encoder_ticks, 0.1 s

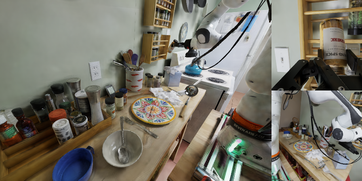R joints -17 5 -25 -123 125 137 -135, 590 -400 340, 97 -14 -18, 15 99 4, 47. Camera 88 566 408, 63 -63 -46, -69 -72 4
1850,2104,1766,647,3469,3607,507,47

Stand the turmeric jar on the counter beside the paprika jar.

1866,2037,1775,597,3393,3619,540,6
